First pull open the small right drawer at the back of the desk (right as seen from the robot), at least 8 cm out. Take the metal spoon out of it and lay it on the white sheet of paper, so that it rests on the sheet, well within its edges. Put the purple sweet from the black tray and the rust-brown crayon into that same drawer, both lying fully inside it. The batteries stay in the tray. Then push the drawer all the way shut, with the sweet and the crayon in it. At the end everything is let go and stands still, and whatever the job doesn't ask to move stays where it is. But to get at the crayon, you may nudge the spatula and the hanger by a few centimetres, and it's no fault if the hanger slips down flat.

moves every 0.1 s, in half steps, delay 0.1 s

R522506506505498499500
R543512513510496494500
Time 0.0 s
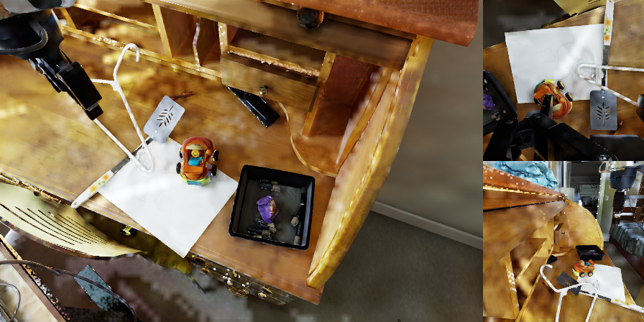C563 R436596322503600494424507565082e374496227

R570518522517492491492
R590524524520490489492
R592526520519490488494
R597526521519488488495
R598526522520488486495
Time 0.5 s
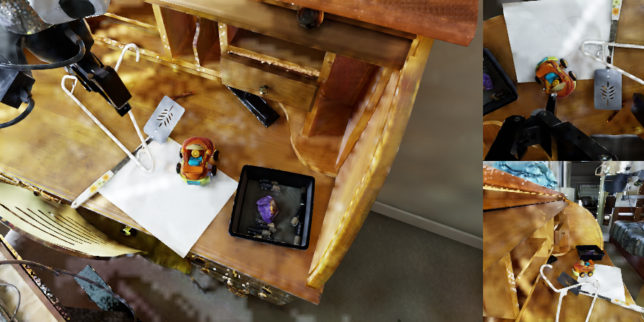C563 R447599326508600505423503563073e377496229

R599524524521488487495
R601526525521488487494
R601526525523488488494
R599526529523488488500
R599526529523488488495
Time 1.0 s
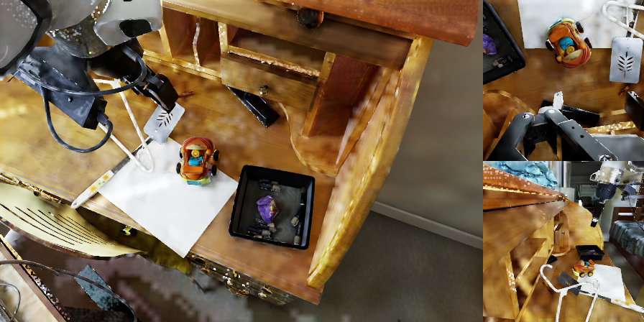C563 R464604330516597519419502559062e383497234

R600526530524488486495
R601524532524488486500
R606522533524488486494
R609522535522488485494
R609520535521488487500
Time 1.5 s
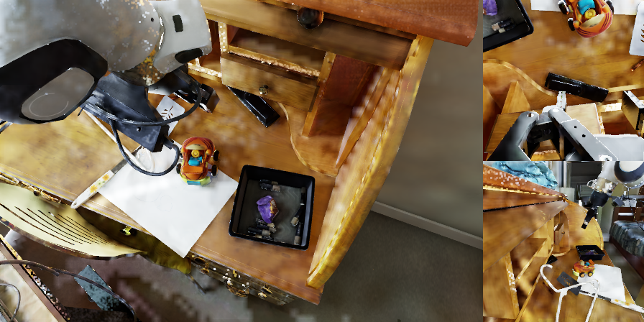C563 R480609335521591535416499554054e391499241

R609520535520488486500
R602520535520488486500
R593516535517490487500
R577514530514492487500
R566510529511494488492
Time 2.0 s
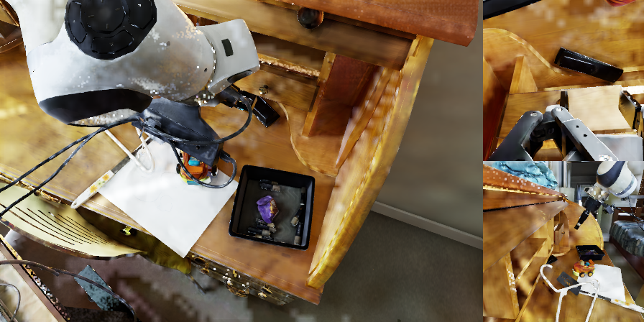C563 R495613339524585547413498549051e399503249

R557506526510494490492
R550502522509494492494
R545500519508496493500
R541500517508496493500
R538500515506496494500
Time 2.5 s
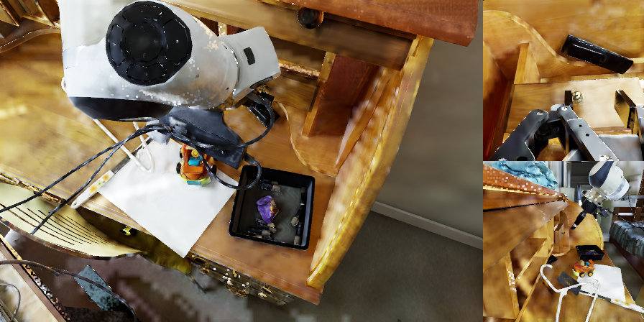C563 R502615341526582551411499546043e405506253

R536500514506496494500
R536500514506498494500
R530498512506498494500
R524498511505498496500
R520496509
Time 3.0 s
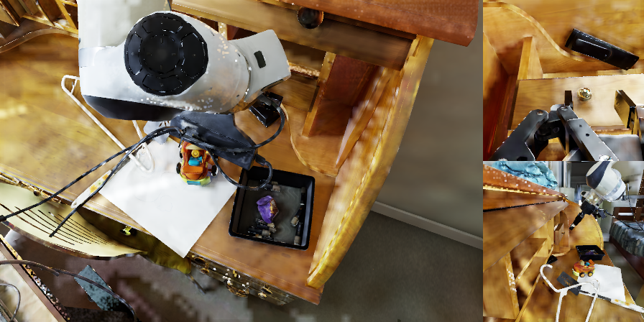C563 R505615342526580554411499545043e407507254

R517496507
R516494509
R515496506
R513496505
R510498503
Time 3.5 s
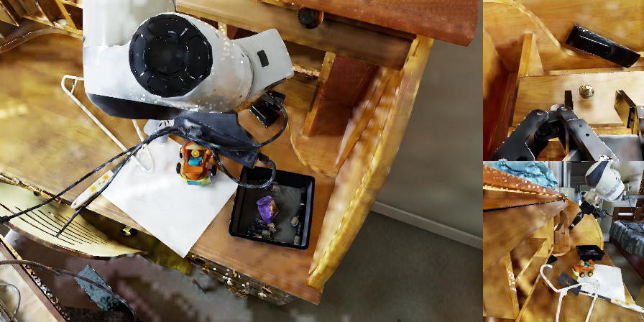C563 R506615343526580554410499544043e408507254

R506500501
hold
hold
hold
hold
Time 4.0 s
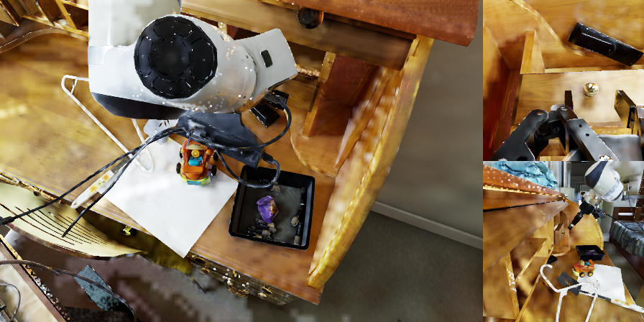C563 R508615344527579555410500544043e409508254

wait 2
R503514515
R508530530
R514544545
R518554554
R519550548
R517540542
R516526532
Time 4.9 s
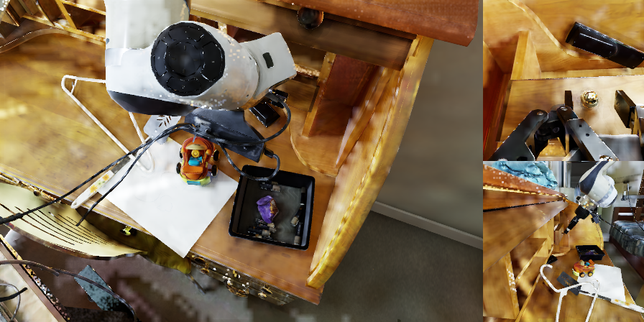C563 R509622350526579555410499544043e414512259

R512516528
R509508521
R506506517
R502504513501500498460
R500502512501502498460
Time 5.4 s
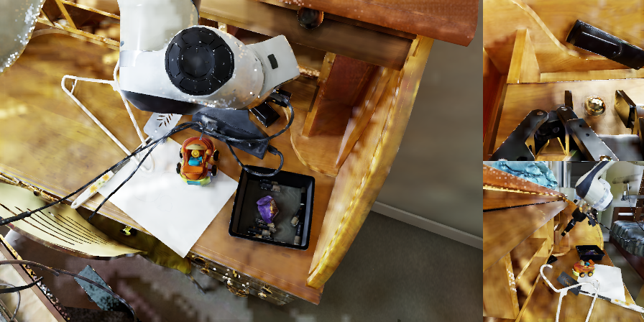C563 R511625353527579555410499544043e417515261

R500500509499500497460
R500498509499500497468
R501498505499500497476
R501498505499500497476
R501498505499500497476
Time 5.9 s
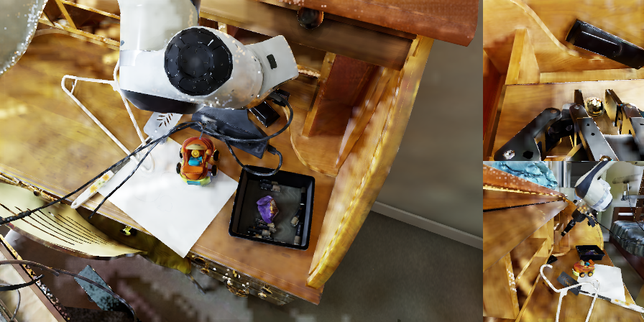C563 R511626353527579555411499545023e417516262

R501498505
R501498505
R500498504
hold
R492498482
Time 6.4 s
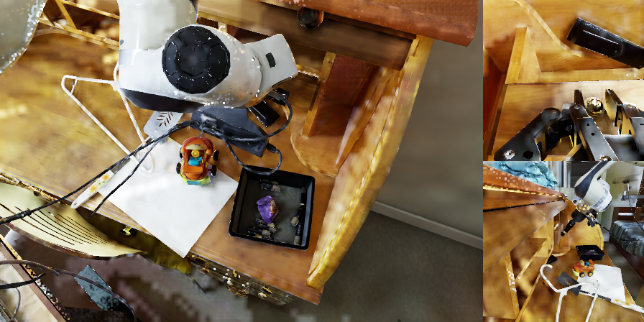C563 R511626354528579555411501545023e417516262

R482498462
R471498433
R460498405
R461500411
R454500395
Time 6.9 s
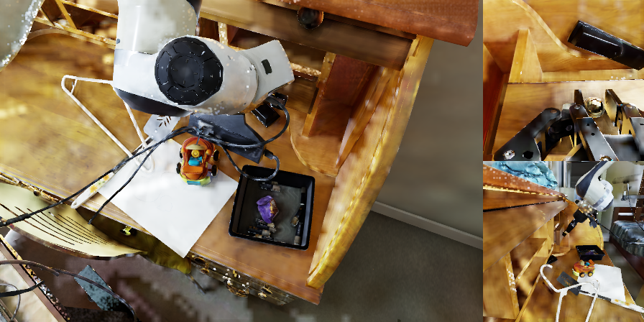C563 R510625350529578556411501545023e416515261

R452498387
R459498403
R455498398
R456498399
R459498407
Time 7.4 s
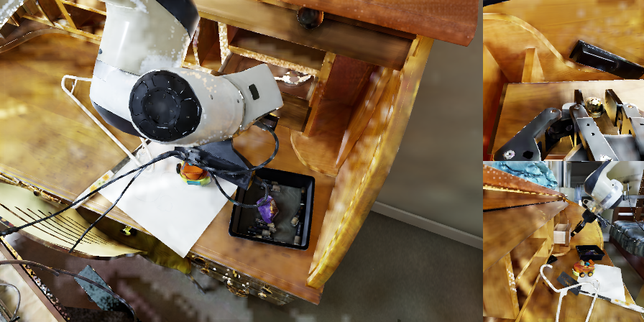C563 R505626339529578555411501545023e413510255

R461498411
R463498416
R468498431
R469498437
R472498440
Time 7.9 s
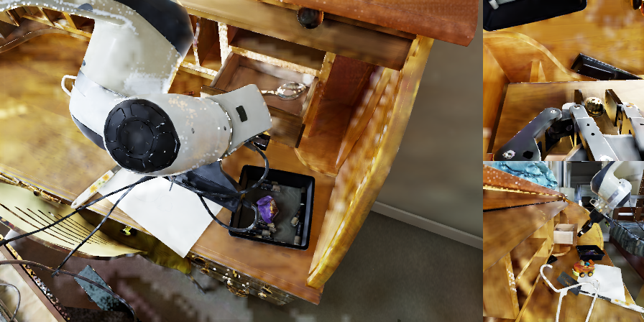C563 R502626330530578554411502545023e409507251

R476498449
R476498449
R476498449
R475498451
R476498449
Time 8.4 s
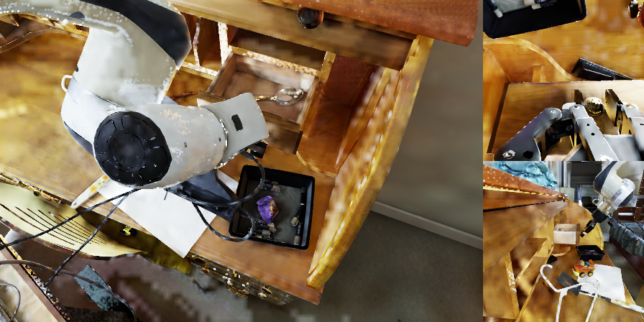C563 R500626327530579554411502546023e407505249

R476498449
R474498448
R474498448501498505522
R474498448500498504522
R474498448500498504522
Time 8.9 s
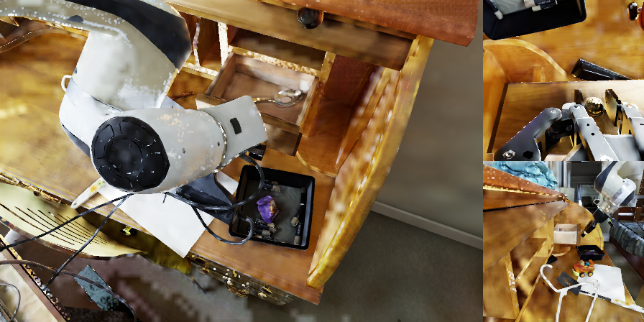C563 R500626325530578554411502545026e407505249

R476494457501498505516
R476492470501496505508
R475492479504496505500
R478494483
R484494488
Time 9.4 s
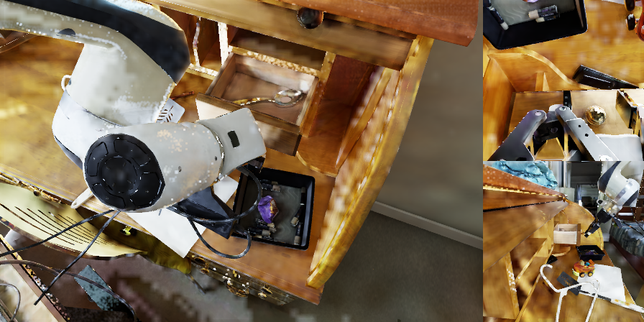C563 R498626321529579554411501545046e405504247

R490496494
R496498500
R500502504
R504504505
R505504503
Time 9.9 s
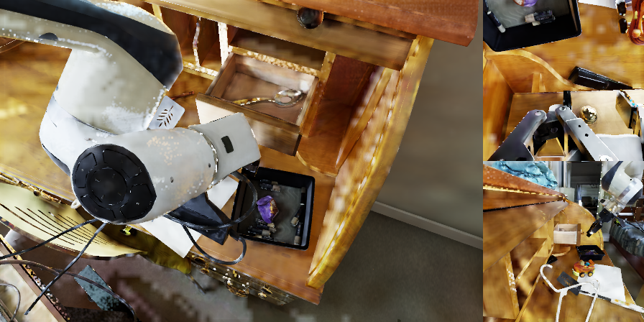C563 R496625319527579555410500544046e403503245

R506504501
R506504501
R506504501
R505504503
R505504503
R505504503
R505502503
R507502504
R507500504
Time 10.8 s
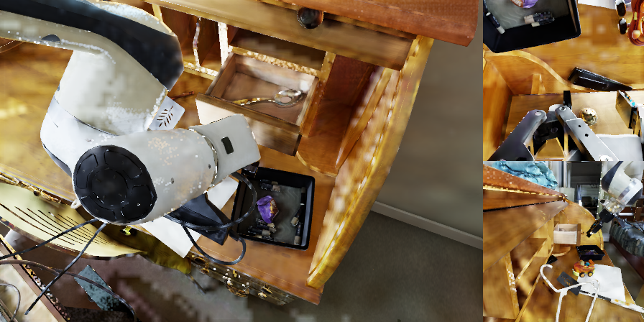C563 R496625319527579555410500544046e403503245

R505500503
hold
hold
hold
hold
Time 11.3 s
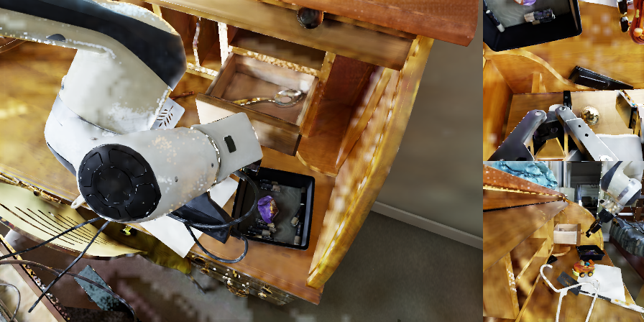C563 R497625320527579556410500544046e404503245

R499476495
R498452492
R501428498495506501500
R499408506493512505500
R496412519491518508500
R491424527488522509500
R493442533487524511500
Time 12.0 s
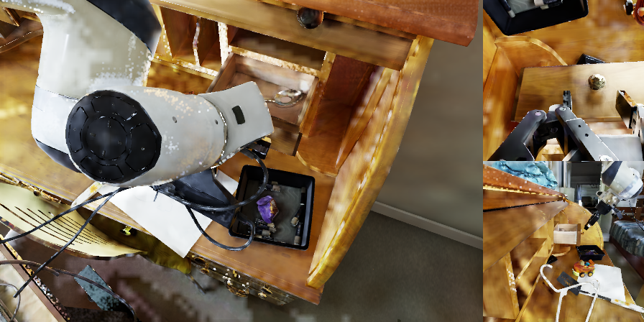C563 R500615321529580552412501547046e400501243

R498454536487526511500
R507466543487530511494
R515474550490534510494
R522496559492534509485
R524514562495534509490
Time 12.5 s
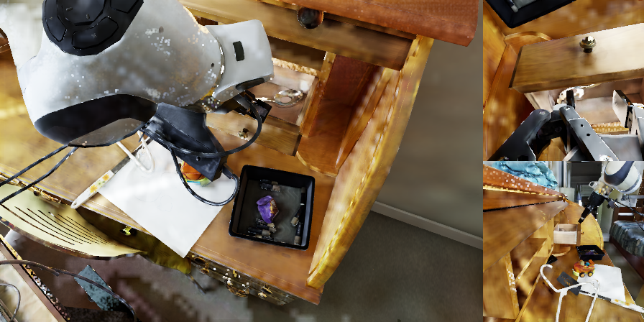C563 R502605330533585541421502561039e398501244

R526528556495530509491
R521528544496522507500
R519526536497518505489
R515520530498516503489
R513516526497516501490
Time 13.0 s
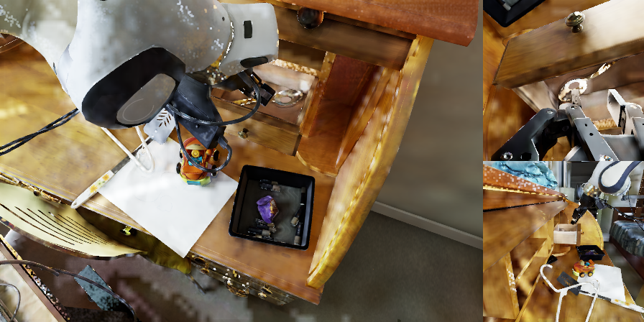C563 R507608338536586535430500572025e404504249

R509514524497514501500
R508512523497512501500
R507512520497510501500
R507512520497510501500
R506512517497510501500
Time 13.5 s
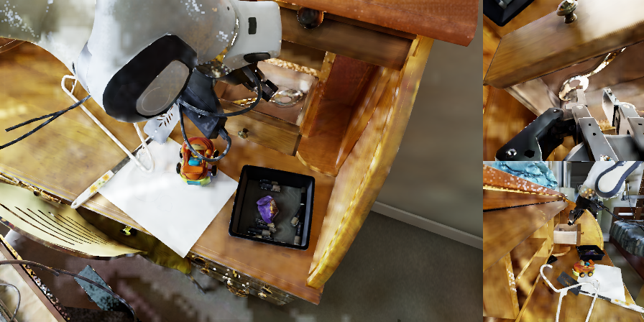C563 R509610342538586533435500576019e407506252

R504510514497508501500
R500508509497506501500
R497504505
R496502502
R496502502
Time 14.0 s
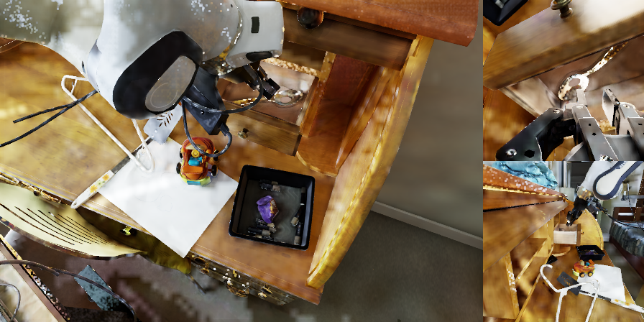C563 R510611344539586532437499577019e408507254

R495502501
R495504501
R495504501
R497502498
hold
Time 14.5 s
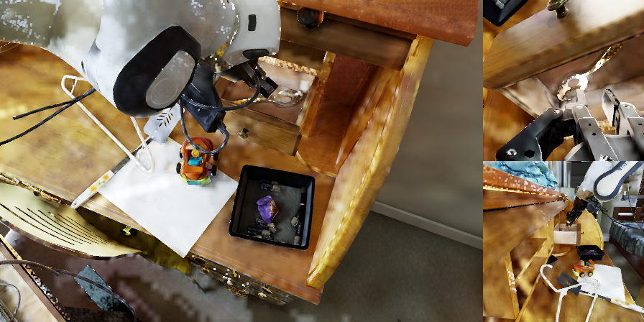C563 R509611344539587531438500578019e408507254

hold
hold
hold
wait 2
R505514507500506500500
R512530516500514500500
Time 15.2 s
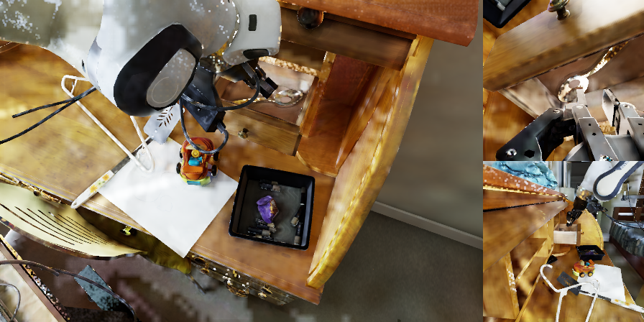C563 R510611344539587530438500579019e408508255

R517544523500518500500
R521554532500520500500
R519542527501516498500
R520538525499514497500
R519532523499514497500
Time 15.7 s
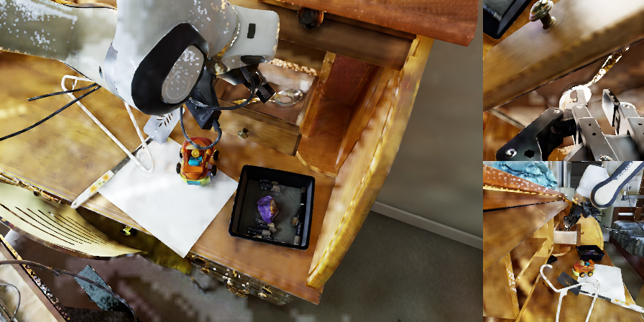C563 R511618347541588525447501585019e410511260

R515524518501510498500
R513524514498510499500
R510524510498508499500
R509524508497508501500
R506518506497506501500
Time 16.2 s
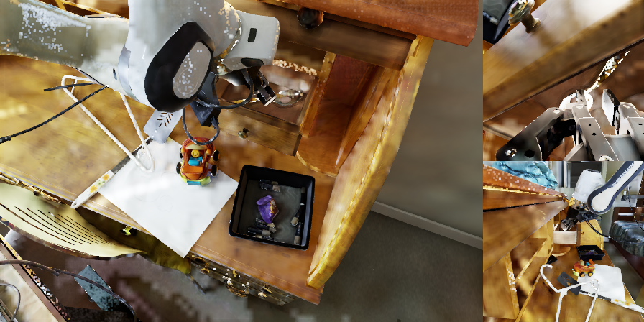C563 R513623349543588521453502588019e411514265

R506518506497506501500
R504518505497506501500
R504520505496508500500
R502518504496506500500
R501514505
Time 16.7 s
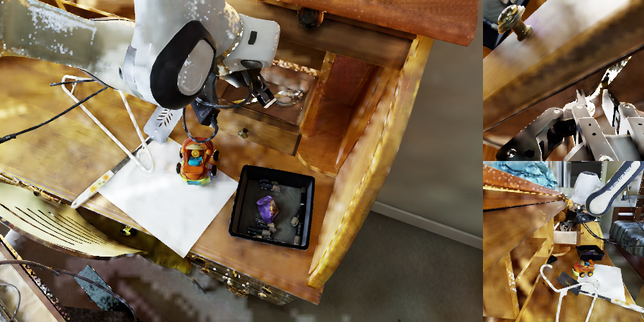C563 R513626349544588517456504590019e411516268

R501510505
R503506502
R503504502
R502504501
R501504503
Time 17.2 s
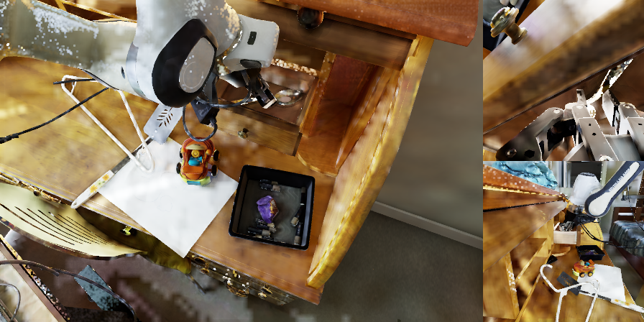C563 R514627349544588516457505590019e411517269

hold
hold
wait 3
R498502499500500500481
R498502499500500500481
R498502499500500500483
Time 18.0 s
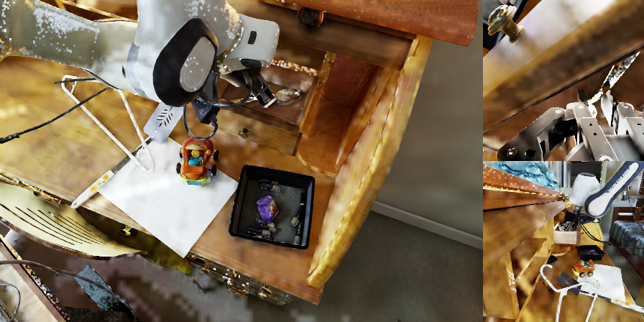C563 R514627350544588516457505590013e411517269

R499504497499500502490
R499504497499500502490
R499504497499500502490
R499502497
R499502497
R499502497
R499502497
R500494496505512499490
R499486495510524494491
R499476495515536490491
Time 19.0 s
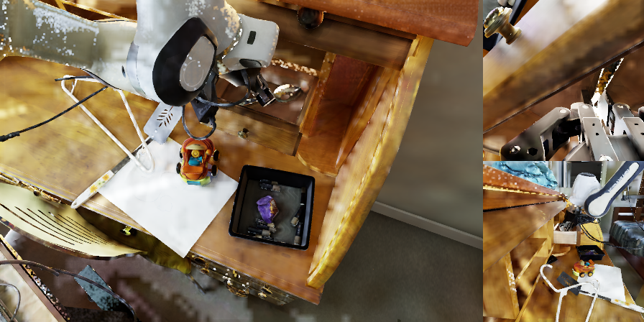C563 R514627350545588515461504592009e410517270

R498466496519542488491
R495450497528536484492
R496436500535530479492
R498434496544518479492
R494442483549510482492
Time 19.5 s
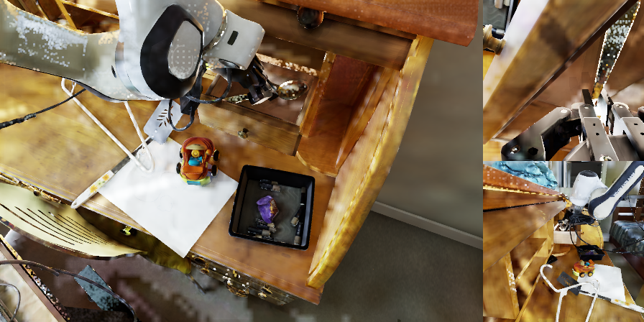C563 R515621349557581513483496598008e404516273

R493454473553502489492
R491460467555498492492
R488462465556500499492
R485458466555504504492
R479456465549512512492
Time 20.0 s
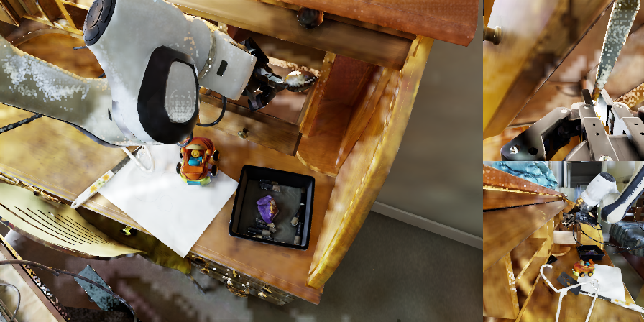C563 R517613347565568534485468594008e401515273

R475450463544520520492
R471448465533518523492
R467446469524514523492
R467452469511508520492
R466458471503504518492
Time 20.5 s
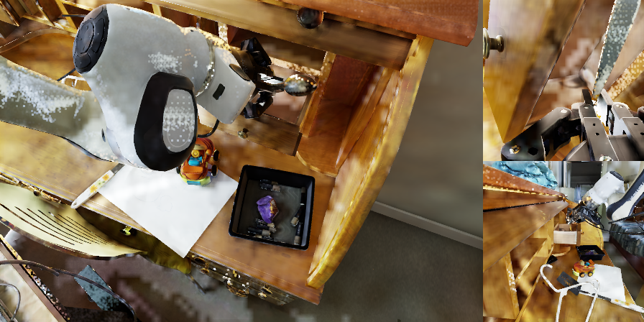C563 R516609343562567540498450587008e403511266

R466462476498500515492
R467464477497498514492
R468466475493494512492
R470466476490492510492
R470464471485492514492
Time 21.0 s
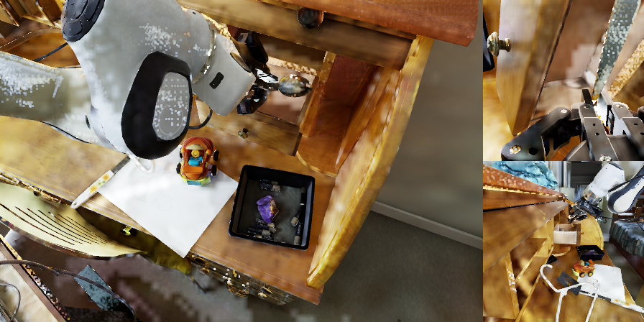C563 R513606341556574537504453588008e405506255

R464462470481490517492
R467464477486492513492
R477466484492492507492
R485474487496494502492
R490484490
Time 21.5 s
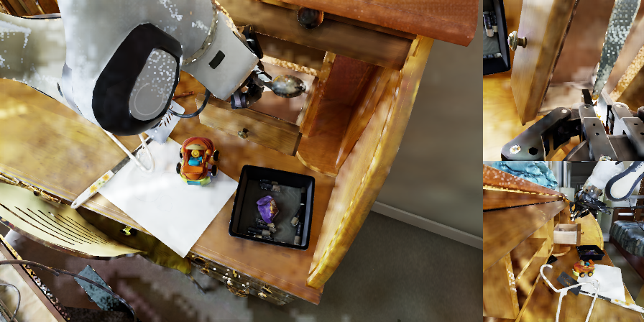C563 R510603339549581532506461592008e403504249

R493486489
R492484491
R492484491
R492488491
R491494492
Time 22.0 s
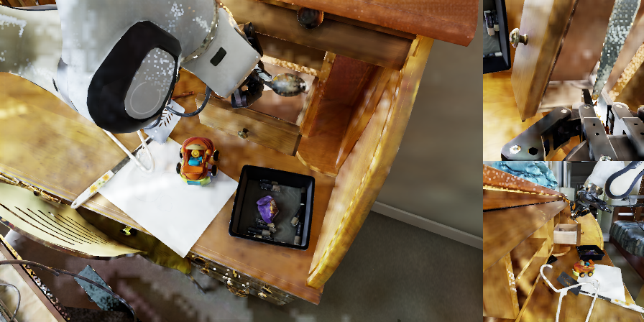C563 R510602338548582532505461592008e402503248

R492500493
R495502497
hold
hold
hold
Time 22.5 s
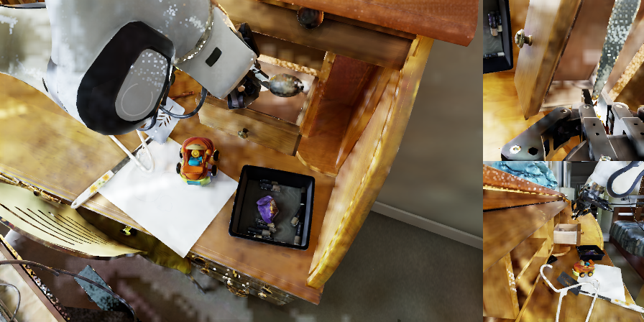C563 R508601337548582532504462592008e400502247

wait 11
R484500484494500503492
R465502469487498506492
R442504448480496511492
R422504435476496514492
R412504429473496515492
R407516433477498512492
R404532438478498510492
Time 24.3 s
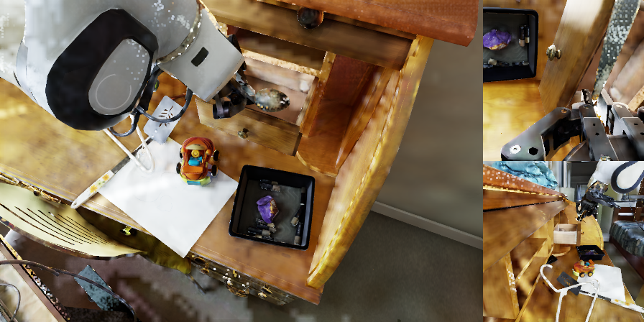C563 R501603330542588523506472596008e396500243

R405546441479500509492
R427538454484502507492
R432544461486506504492
R434550467487508502492
R428562466487510502492
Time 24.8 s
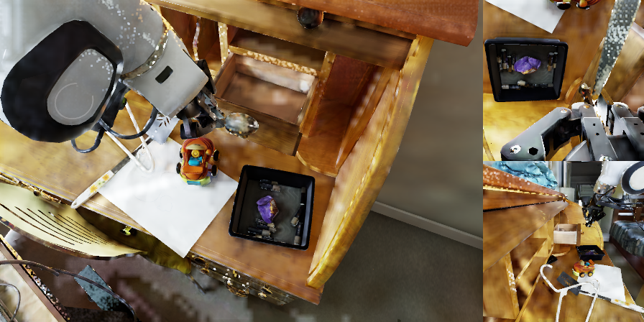C563 R488610323537592514507482598008e391499240

R438550471490508501492
R438550471490508501492
R438552471490508501492
R432560470488510500492
R445548475491508500492
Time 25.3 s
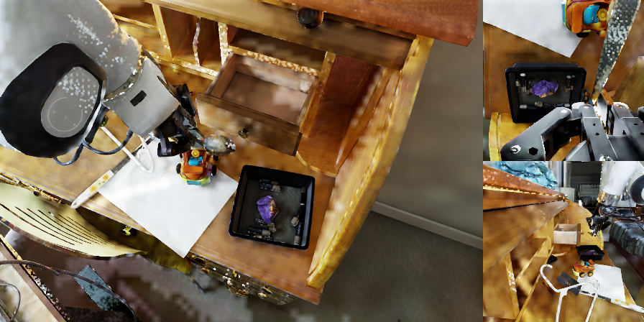C563 R478621319535594507511488599008e391498240

R442552476491508500492
R442556476490508501492
R434566474490508501492
R446556481490508501492
R449560480490508501492
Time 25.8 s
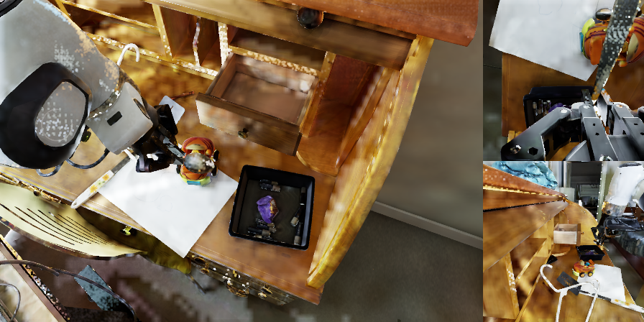C563 R467631315533594501516493599008e391499242

R449566480489510499492
R446576478488510498492
R455564481490508497492
R461570484490510497492
R467576486491512495492
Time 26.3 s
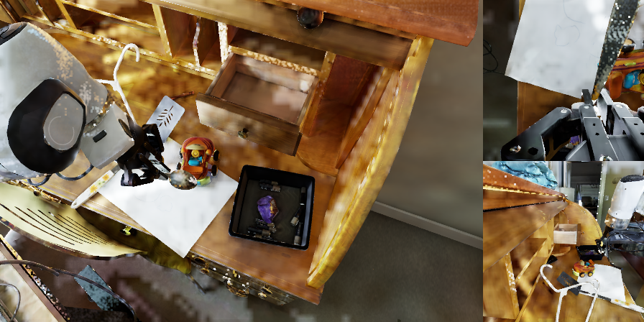C563 R459642312532594495520499598008e394500246

R468588484491512492492
R474572490492510493492
R482572492492510493492
R493568496493510492492
R498564499494508490492
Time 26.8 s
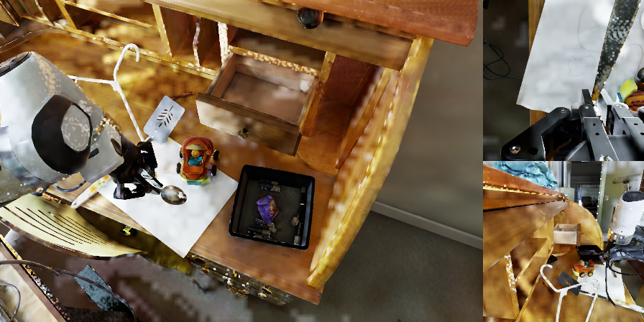C563 R452655309533594488527502596008e400504253

R498562499494508490492
R500554500495504493492
R503546502497502494492
R508538502497502494492
R508532502499500495492
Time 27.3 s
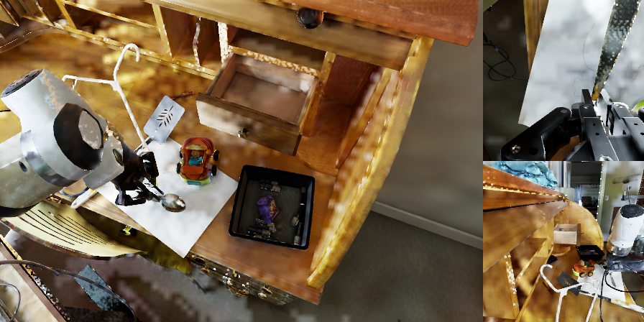C563 R451664309535592485530504595008e405508260

R506528501
R506526501
R503526502
R502524504
R502518504
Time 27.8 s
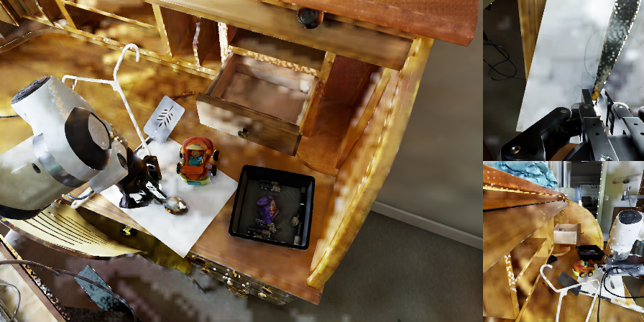C563 R452668309535592484531505595008e407511263

R502514504
R501510503
R501510503
R499510502
R499510502
R499510502
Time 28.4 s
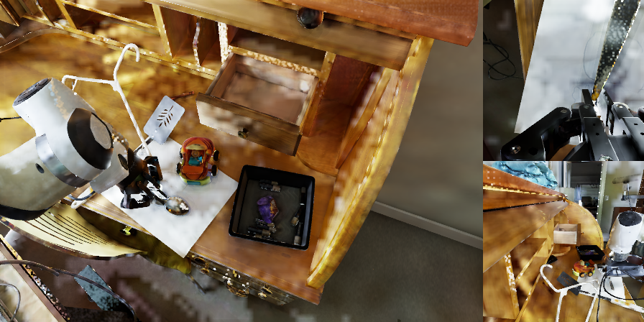C563 R452669309536592484531505595008e407511263

R499510502
R499510502
R499508502
R499508502
R499508502
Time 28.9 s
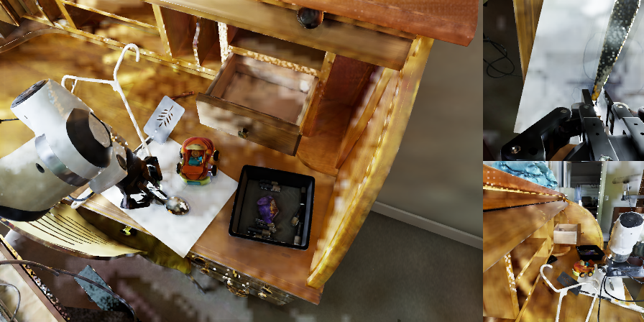C563 R452669309538591484530504595008e407512264

R497508501499502502514
R497508501499502502513
R497508501499502502513
R499504502500500500505
hold
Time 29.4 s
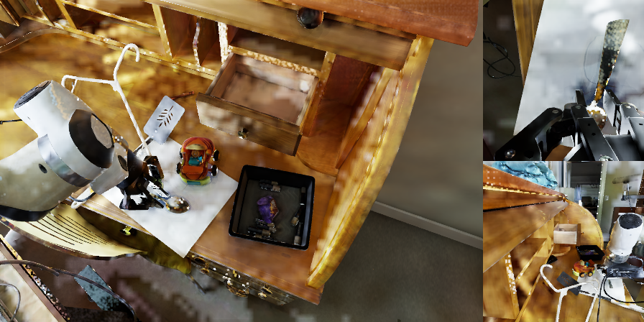C563 R452670309537591484530505595021e407512265

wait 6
R500476500
R502452501502498501500
R514428499500484504500
R524406495500472509500
R535404488499460513507
R537412475499452518507
